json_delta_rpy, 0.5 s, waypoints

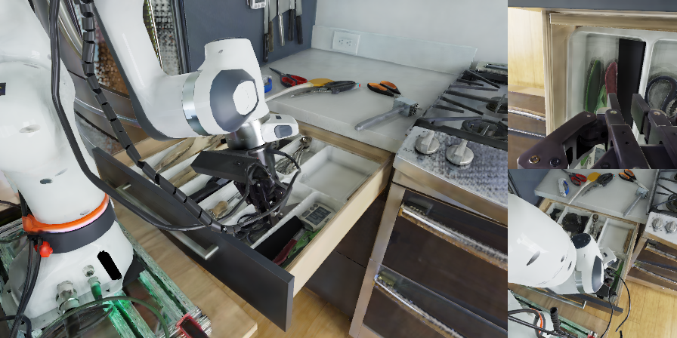R 287 -189 -45, 2 -27 -96, -10 96 -27, 19. Camera -63 -514 412, 56 59 -57, 72 -70 -2

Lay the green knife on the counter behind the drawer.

{"arm": {"position": {"x": 18.6, "y": -29.5, "z": -16.4}, "rotation": {"roll": -1.2, "pitch": -0.5, "yaw": -0.7}}}
